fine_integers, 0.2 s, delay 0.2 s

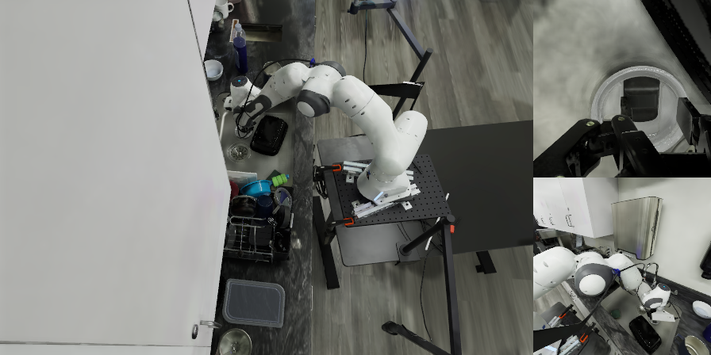R 511 -451 37, -2 1 -100, -43 90 2, 42. Camera 524 559 1489, -5 -44 -89, -99 12 0
51076,-45134,3718,6945,-30432,-225,4183

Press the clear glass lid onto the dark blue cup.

51853,-45525,2165,7181,-30521,-37,4120
